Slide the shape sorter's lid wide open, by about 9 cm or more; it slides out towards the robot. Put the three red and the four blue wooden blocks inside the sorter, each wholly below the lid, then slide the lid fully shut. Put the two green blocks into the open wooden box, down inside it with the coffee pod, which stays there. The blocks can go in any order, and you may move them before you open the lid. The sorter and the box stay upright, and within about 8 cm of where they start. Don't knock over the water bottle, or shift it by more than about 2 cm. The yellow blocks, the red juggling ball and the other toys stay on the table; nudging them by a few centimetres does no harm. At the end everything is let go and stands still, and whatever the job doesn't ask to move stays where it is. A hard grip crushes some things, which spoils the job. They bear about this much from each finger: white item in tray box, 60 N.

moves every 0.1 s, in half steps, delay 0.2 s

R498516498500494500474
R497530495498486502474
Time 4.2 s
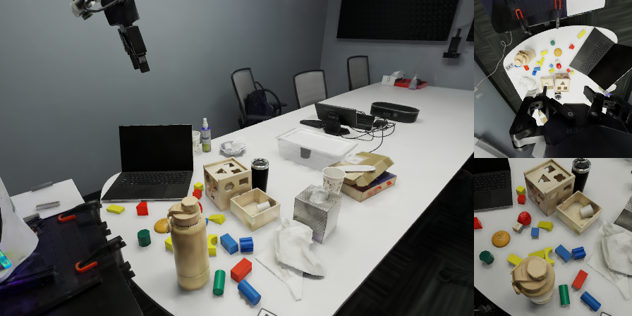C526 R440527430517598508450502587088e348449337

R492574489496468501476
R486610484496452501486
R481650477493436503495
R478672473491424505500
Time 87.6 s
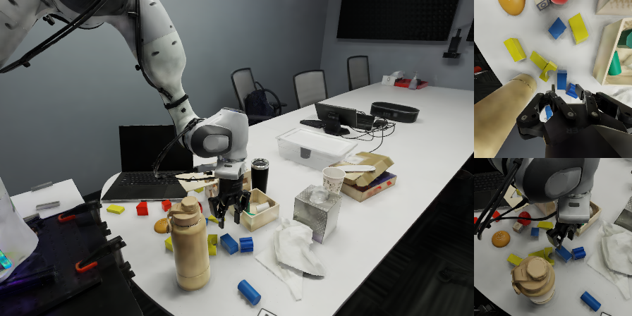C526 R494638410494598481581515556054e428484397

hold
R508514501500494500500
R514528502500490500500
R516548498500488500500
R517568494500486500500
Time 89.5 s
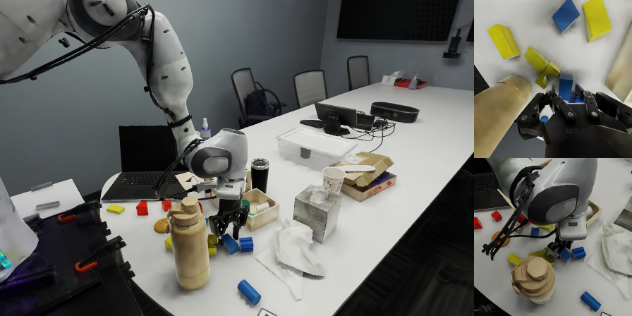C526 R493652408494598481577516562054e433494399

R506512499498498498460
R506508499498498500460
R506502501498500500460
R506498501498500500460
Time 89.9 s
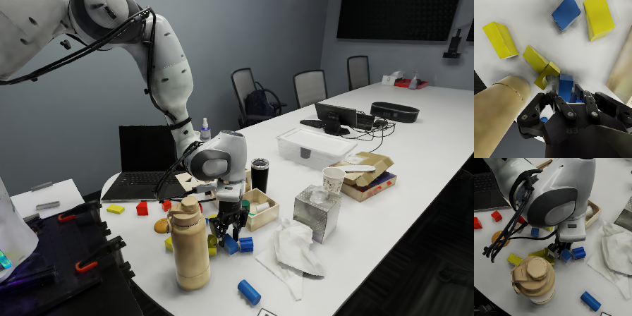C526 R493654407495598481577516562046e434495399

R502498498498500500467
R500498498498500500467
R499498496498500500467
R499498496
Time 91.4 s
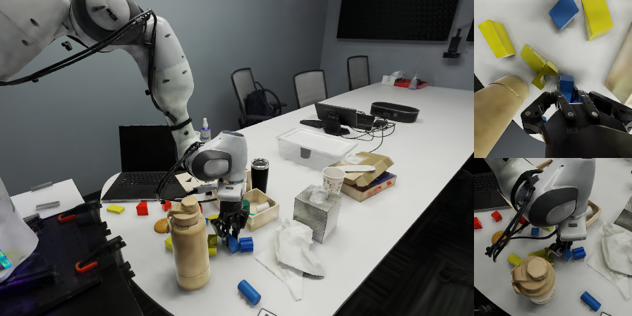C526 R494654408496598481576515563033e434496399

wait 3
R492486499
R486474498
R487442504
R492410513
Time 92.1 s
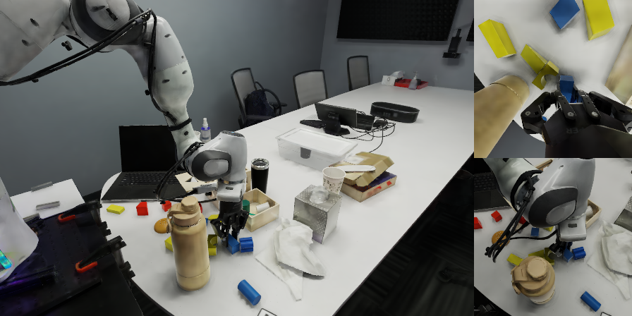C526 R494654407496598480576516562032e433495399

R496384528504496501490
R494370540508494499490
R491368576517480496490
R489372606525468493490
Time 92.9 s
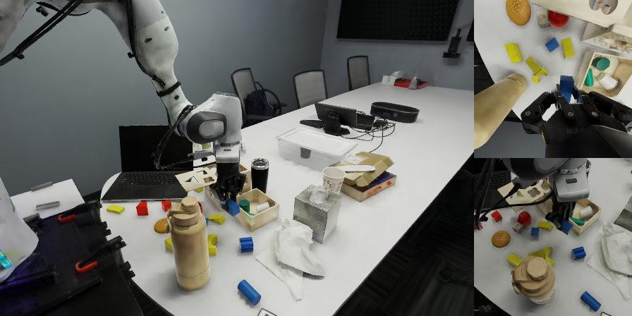C526 R493628426501600490567506574032e424477395

R495386637540452488490
R497386635542452488490
R498406629542452488490
R500426625542454488490
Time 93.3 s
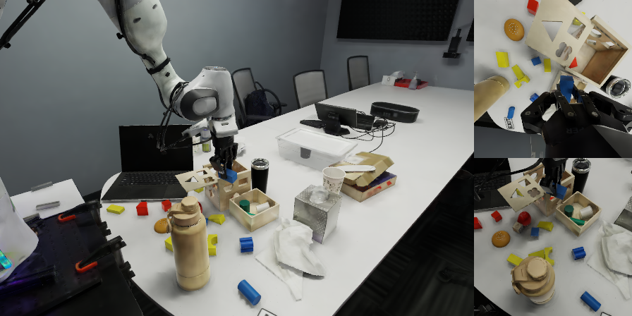C526 R491612448506599508548490587032e420470391

R505468610532464488490
R512500599523476491490
R518536587515488492490
R522564586513494496490
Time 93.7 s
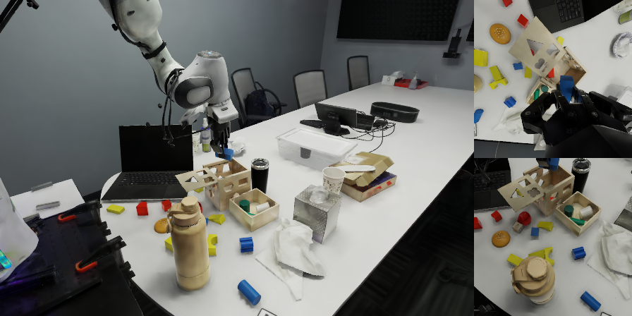C526 R488602466507597525528474592032e420468387

R524568570511496495490
R528564559509498495490
R531540541509500495490
R534518529507500495490
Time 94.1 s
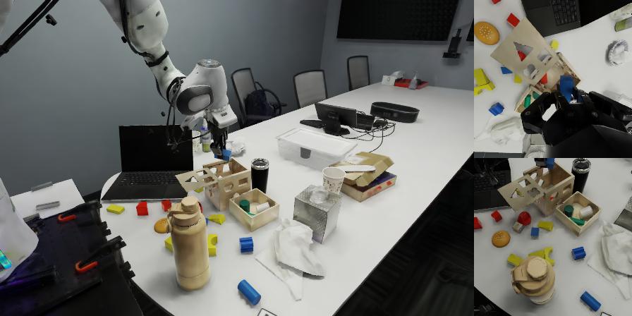C526 R486609475506596528524471593032e423473391

R533502521507500493490
R532494517507500493490
R528494516507500495490
R526496514507500495490
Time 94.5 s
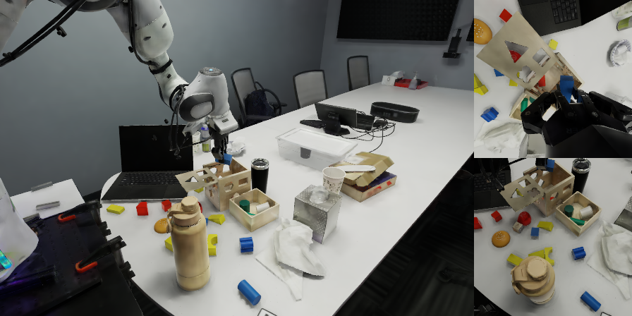C526 R487613477505596529524471593032e425477394

R523500511505500495490
R515502508
R507504505
R501504504
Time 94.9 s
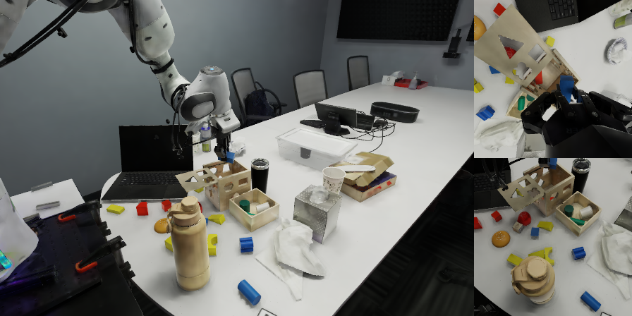C526 R490612478508595531524468592032e426478394

hold
hold
hold
hold
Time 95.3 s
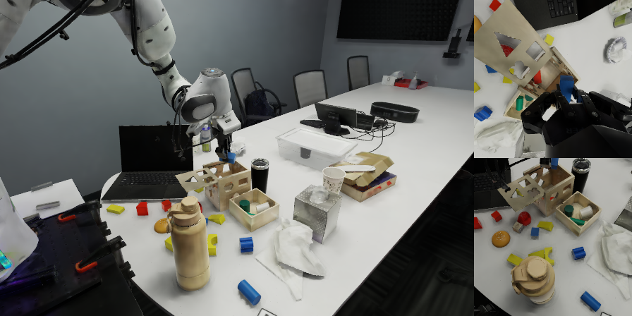C526 R490613479508595531523468592032e426479395

R498498498
R498498498
R498498498
R498498498
R498498498
R498498498
R498498498
R498498498
R498498498
R498498498
R498498498
R505510507
R512524516
R513552522
R514578526
R514598528
R516608531
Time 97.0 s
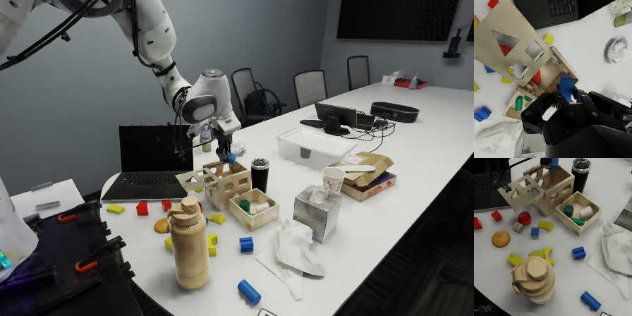C526 R491615480508595531523468592032e427481396

R516602529
R518592527
R517578521
R518566519
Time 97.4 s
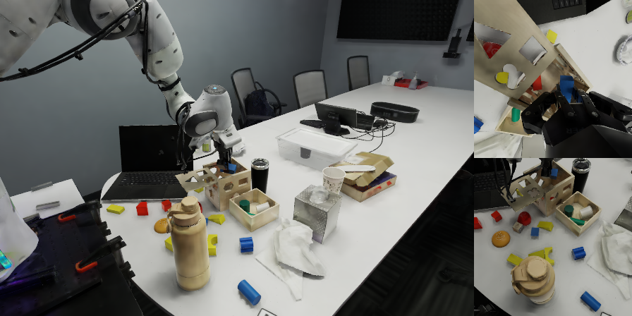C526 R491628482507595530524469592032e430490400

R516560514
R514556512
R512558512
R510558512
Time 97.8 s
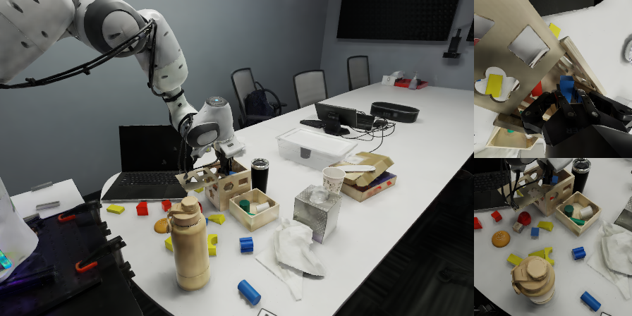C526 R491637483508595531524469592032e432498403

R508556511
R509554509
R505540505
R502528500
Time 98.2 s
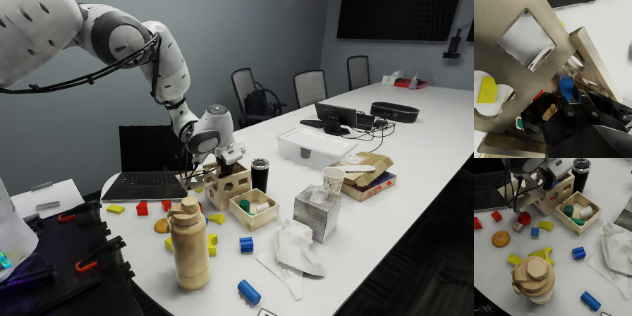C526 R491643483508595531524469592032e433503404

R500518498
R498512498
R498510498
R498510498
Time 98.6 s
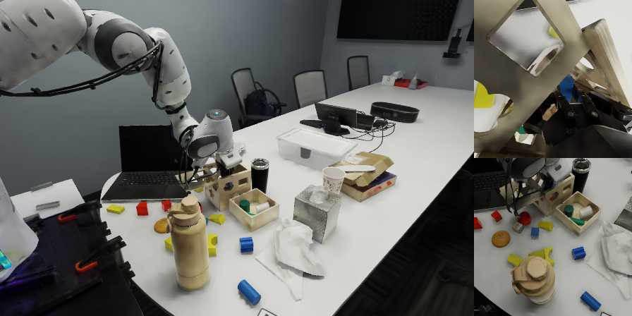C526 R491647483508595531524468592032e434506404

R498510498500498500514
R498510498500498500507
R498508498500498500507
R498506498
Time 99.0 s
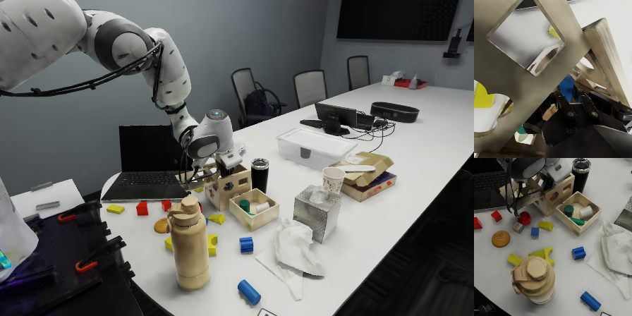C526 R491647483508595531524468592034e434506404

R500504500
hold
hold
hold
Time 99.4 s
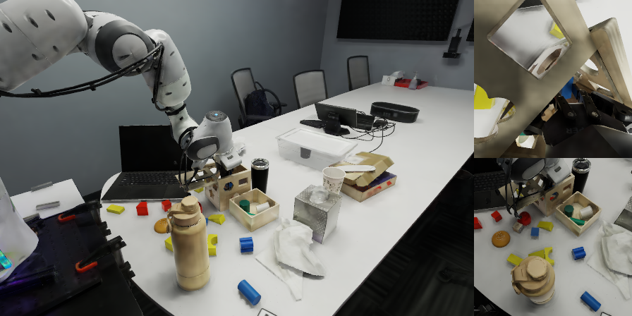C526 R491648482508595531523468592038e434506404

hold
hold
hold
hold
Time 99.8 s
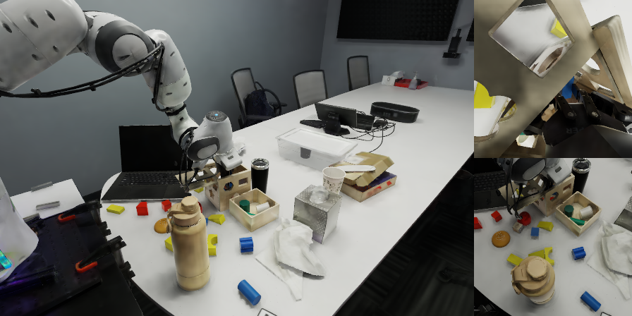C526 R491648482508595531523468592038e434506404

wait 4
R497488495
R491476491
R492454489
R492432489
R490414486
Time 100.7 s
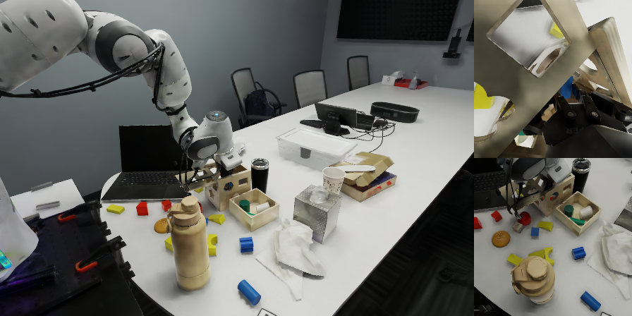C526 R491647483508595531523468592038e434506404

R484404484
R484392484
R484382486495502505500
R477372481495502507500
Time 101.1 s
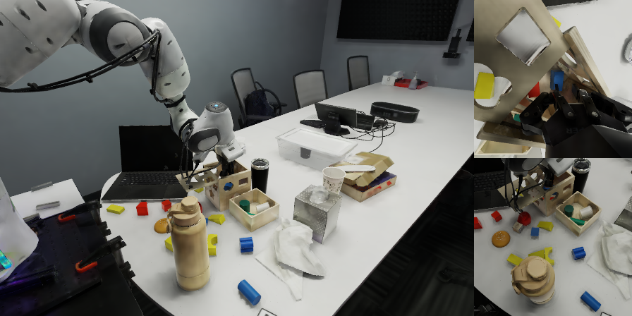C526 R493638484510594533522465591038e433500402

R467368475495502507500
R433390458489488505515
R403412444484474500515
R361450426476456497512
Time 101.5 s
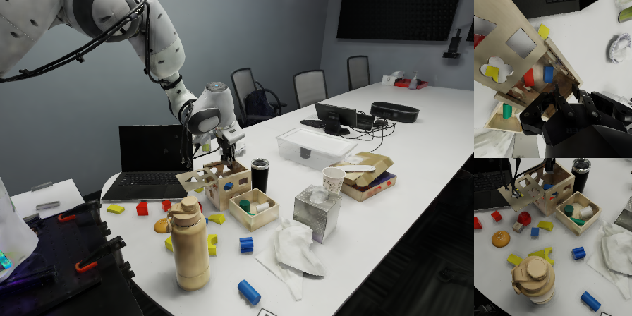C526 R494622486510594534521465591040e429489400

R333478412473444492500
R316492403469436490500
R314496399470434486500
R323492398472434482500
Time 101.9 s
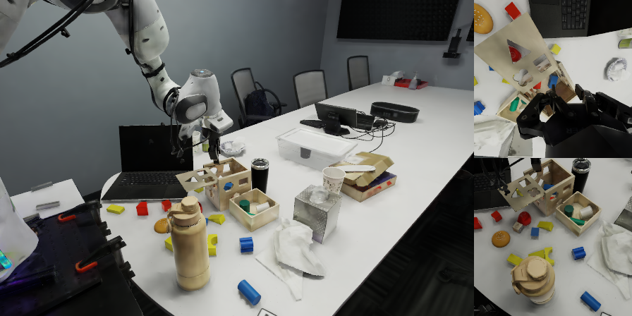C526 R477616480506596527500473596053e422477397

R328488399474432482500
R336490400476432482500
R346490403476434482500
R380514420482450485500
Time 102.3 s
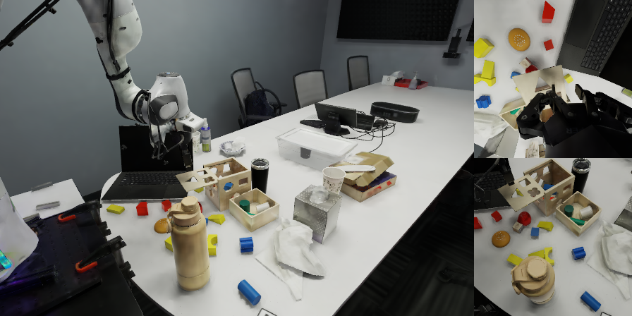C526 R451619469505599515465488593053e411469398

R412538437490466488500
R451566459495484493500
R480590473499494496500
R498586484
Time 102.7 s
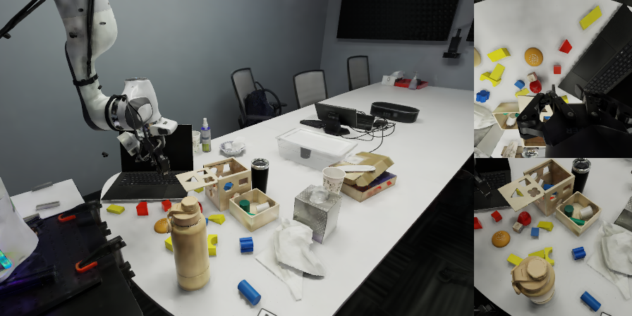C526 R431623460508599507441499581053e401466402

R507574491
R512544502
R513520508
R513502510
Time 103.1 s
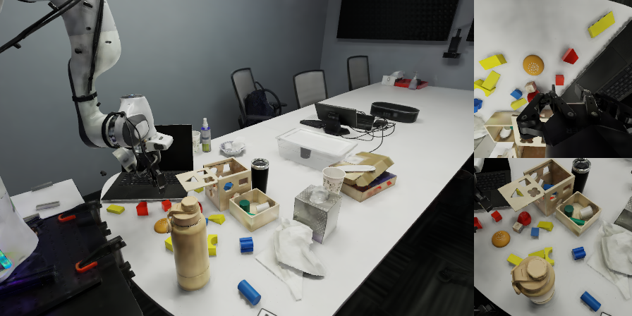C526 R428635456508599507439499579053e401473409

R511494508
R509492505
R508494501
R506494501
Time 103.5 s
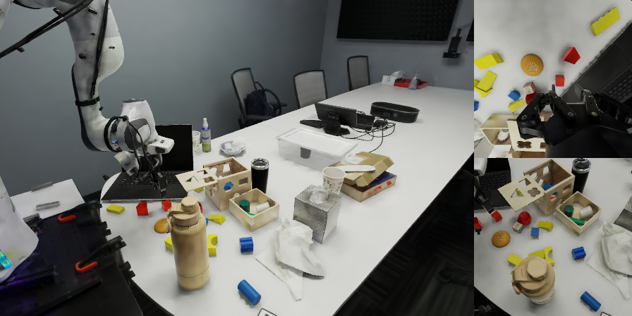C526 R429638457508599507439499579053e402475411

R502496500
hold
hold
hold
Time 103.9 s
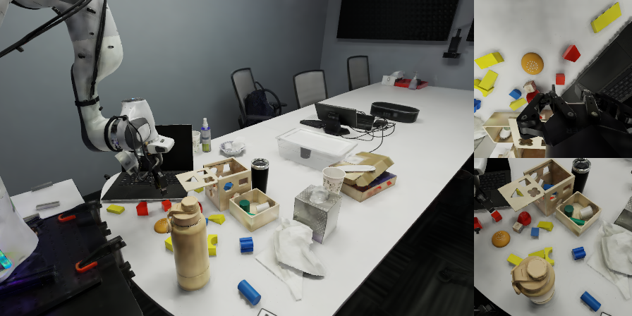C526 R430637457510599507440500580053e401475412

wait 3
R502512498
R506524501500502500500
R508544499
R510564501500504500500
R510576503
R511582508
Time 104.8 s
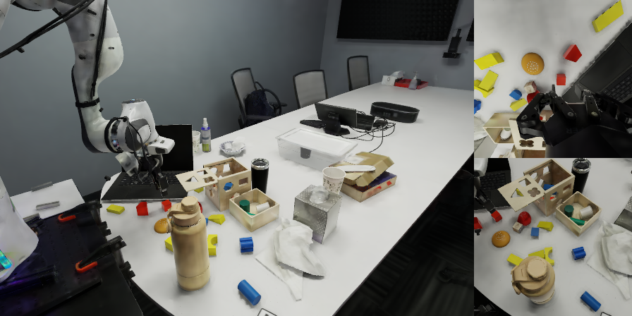C526 R430639456510599507440500580053e401477413

R511576510
R510568512
R508548511
R507532507
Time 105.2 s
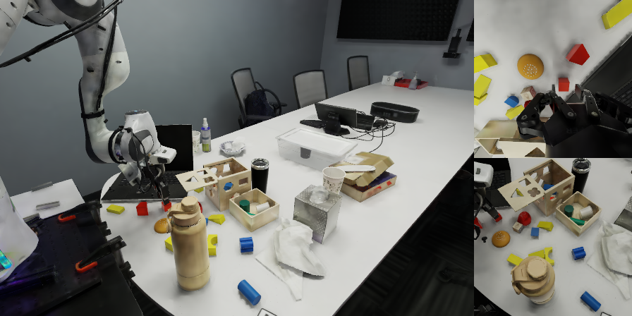C526 R431648456510599507441500580053e403484418

R505520505
R504512503
R504510503
R504510503
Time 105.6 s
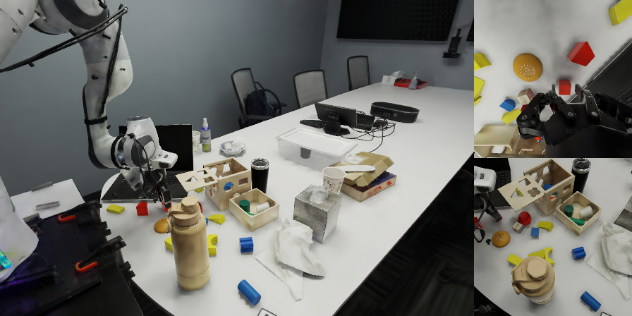C526 R431651457510599507440500580053e403488420

R504510503
R504510503
R502510502500502500460
R502508502500502500460
R500506502500500500460
R498504502500498500460
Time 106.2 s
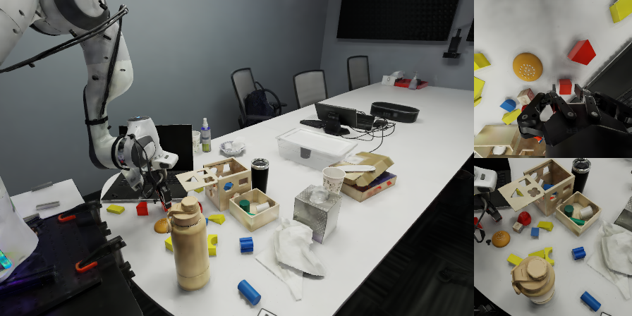C526 R432652457510599507442500581046e404488420

R496500501500498500468
R496500501500498500471
R498500500500498500471
R498500500500498500471
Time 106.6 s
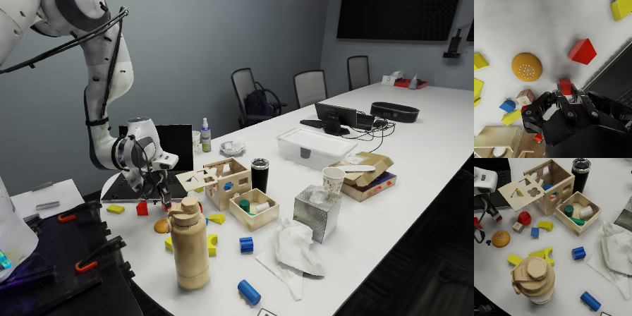C526 R432653457510599507442500582029e403489420

hold
hold
R495488491
R492476485
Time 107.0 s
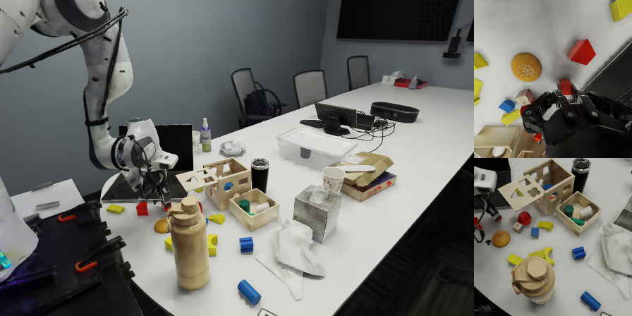C526 R432653457510599507442500581029e403489421

R488444484
R486412482
R488378484
R490354482
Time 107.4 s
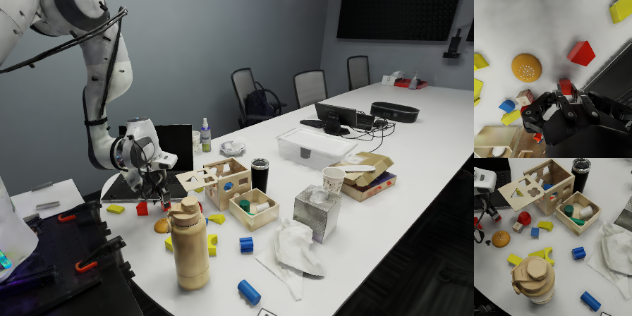C526 R431651457510599508441500581028e403487420

R499340482
R504332484494500501490
R508334485493500503490
R511338481493500503490
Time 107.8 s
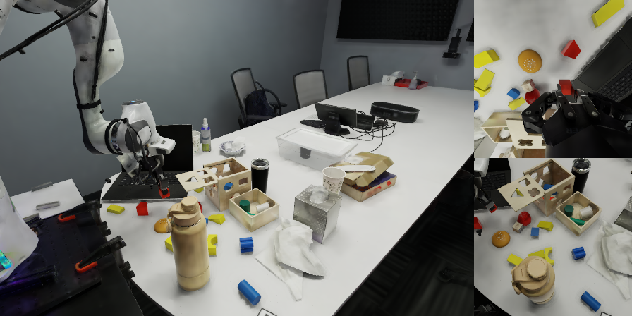C526 R432636459511599510441499581028e400475412

R542368488497488510490
R572398494499472518490
R612434508503458525490
R647462521504448529490
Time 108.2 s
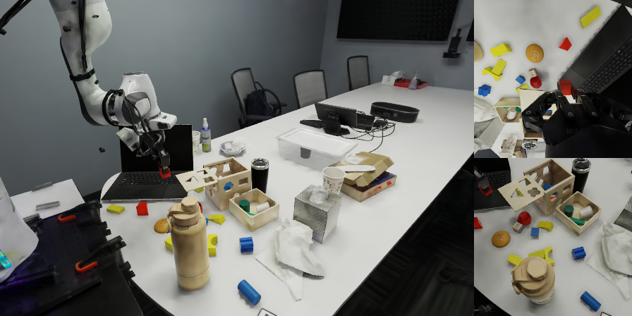C526 R435616462508599509438498579028e400462398

R664480537506442531490
R666492554507440535490
R662502567509438538490
R661506575511438538490
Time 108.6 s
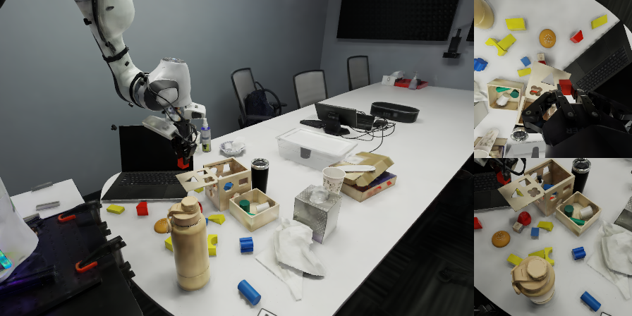C526 R455609463493599511421488560028e413464388

R645514571509446536490
R630520563510454532490
R591530545505470521490
R561534529502484512490
